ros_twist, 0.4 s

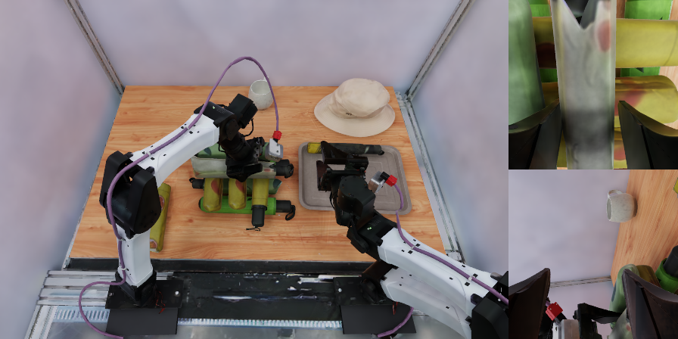R 310 -183 210, 99 -6 -14, -14 -1 -99, 70. L 319 33 122, -4 -41 -91, -100 8 1, 51. Camera -110 -2 859, 51 1 -86, -1 -100 -2

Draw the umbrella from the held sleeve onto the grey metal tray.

right_twist: {linear: {x: 0.000, y: 0.000, z: 0.000}, angular: {x: 0.00, y: 0.00, z: 0.00}}
right_gripper: {position: 0.070}
left_twist: {linear: {x: -0.017, y: 0.008, z: 0.018}, angular: {x: 0.04, y: 0.06, z: -0.02}}
left_gripper: {position: 0.024}
